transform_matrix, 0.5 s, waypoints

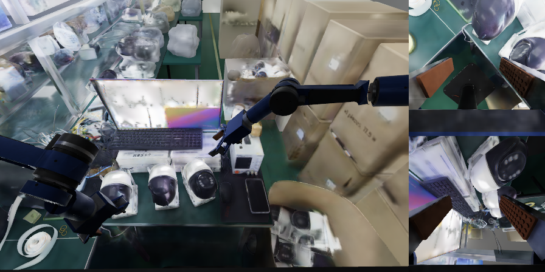R 510 -39 265, 13 56 -81, -97 23 0, 73. L 256 269 219, 26 11 -96, 73 -67 12, 73. Base. Camera 22 -2 803, 71 -1 -70, -1 -100 0
right matrix: -0.181 -0.974 0.134 0.510 -0.794 0.225 0.564 -0.039 -0.580 -0.005 -0.815 0.265; gripper: 0.073
left matrix: 0.630 0.732 0.259 0.256 0.734 -0.671 0.108 0.269 0.253 0.123 -0.960 0.219; gripper: 0.073
base: 0.000 0.000 0.000

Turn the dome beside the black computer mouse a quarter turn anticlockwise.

right matrix: -0.180 -0.974 0.135 0.510 -0.794 0.225 0.564 -0.039 -0.580 -0.005 -0.815 0.265; gripper: 0.075
left matrix: 0.421 0.860 0.289 0.291 0.870 -0.473 0.138 0.081 0.255 0.194 -0.947 0.220; gripper: 0.075
base: 0.000 0.000 -0.001
